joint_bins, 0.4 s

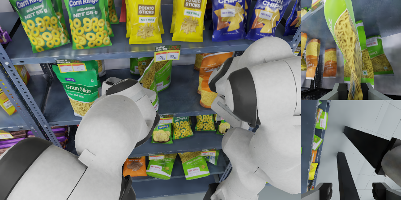R joints 135 23 -140 -166 33 119 85, 251 -283 66, -33 31 -89, -92 -31 23, 51. L joints 6 -42 -42 -162 -154 156 -2, 373 81 241, 82 -47 -34, 51 86 4, 12. Camera -290 96 865, 67 -7 -74, -10 -99 0

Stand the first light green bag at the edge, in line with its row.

128 128 128 128 128 128 128 176 128 129 128 128 127 128 129 30
